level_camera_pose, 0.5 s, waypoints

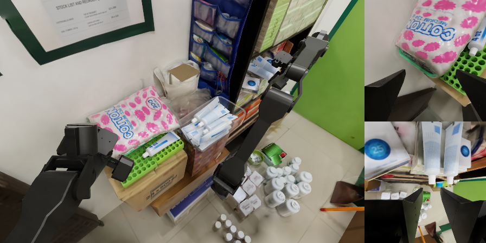R 447 507 654, 2 84 55, 70 -40 58, 29. L -239 477 256, -19 71 68, 85 46 -24, 86. Camera 663, 0 79 61, 100 0 0
R612627413502584555570460558029 L440619314481571568585546476086

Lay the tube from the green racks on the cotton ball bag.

R612627413502584555570460558030 L469630308497571570542564436086
